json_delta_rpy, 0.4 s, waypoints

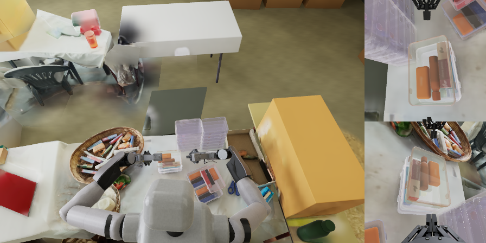R 462 -40 150, 17 81 -56, 90 10 42, 0. L 444 183 162, 42 -36 -83, -90 -10 -42, 0. Camera -128 -35 1419, 56 3 -83, 3 -100 -1

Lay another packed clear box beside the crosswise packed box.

{"right": {"position": {"x": 16.4, "y": 16.8, "z": 4.3}, "rotation": {"roll": 0.6, "pitch": 0.5, "yaw": 3.1}}, "left": {"position": {"x": -3.6, "y": 12.4, "z": -1.0}, "rotation": {"roll": 0.0, "pitch": 0.5, "yaw": 3.0}}}
